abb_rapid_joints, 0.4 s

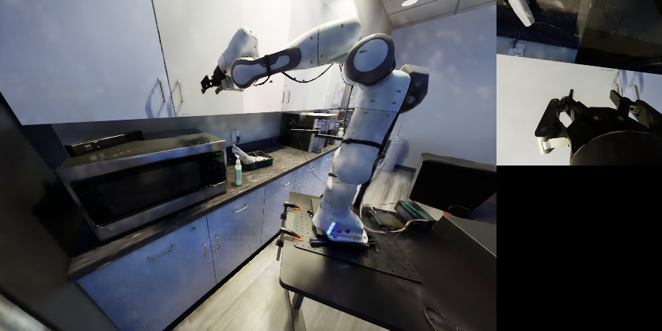R joints -12 -5 0 -105 -19 154 21, 697 -157 579, 77 -29 -57, 36 93 0, 87. Camera 238 599 544, 26 -87 -42, -96 -30 2
MoveAbsJ [-11.8,-5.0,0.2,-105.2,-19.0,153.9,21.0], vmax, fine, tool0;
g_MoveTo 87.4;

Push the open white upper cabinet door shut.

MoveAbsJ [-11.8,-4.8,0.1,-104.9,-18.9,153.9,20.8], vmax, fine, tool0;
g_MoveTo 88.0;
